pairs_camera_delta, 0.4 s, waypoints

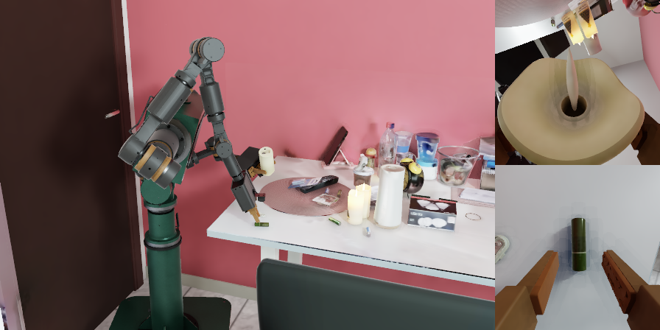R 32 173 1784, 41 86 29, -5 34 -94, 32. L 79 8 2031, 70 16 -69, 61 -64 47, 52. Base. Camera 812, 0 -94 -34

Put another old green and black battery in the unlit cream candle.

R: position x=+0 y=+21 z=+9 rotation rx=-0.1 ry=-1.2 rz=-0.1 grip=+1 | L: rotation rx=+0.1 ry=+0.0 rz=+0.1 grip=-41 | base forward=+0 left=+0 turn_left=+0.0
